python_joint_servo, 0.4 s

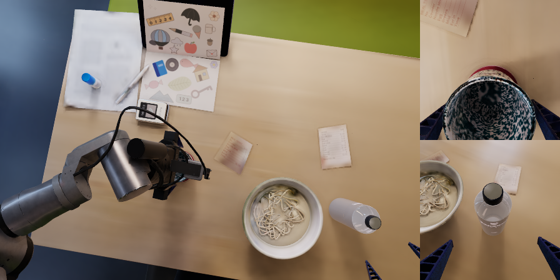R joints 26 -41 -45 -120 -89 78 -137, 268 -409 202, 60 38 -70, 53 -84 0, 103. L joints -51 46 -52 -93 69 72 130, 374 104 67, 1 -31 -95, -100 0 -1, 103. Camera 407 16 904, 6 2 -100, 18 -98 -1
right.servo_j([0.453, -0.712, -0.784, -2.090, -1.553, 1.365, -2.387])
right.gripper.move(0.103)
left.servo_j([-0.897, 0.802, -0.908, -1.618, 1.210, 1.261, 2.261])
left.gripper.move(0.103)

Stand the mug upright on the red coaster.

left.servo_j([-0.902, 0.826, -0.897, -1.646, 1.229, 1.281, 2.252])
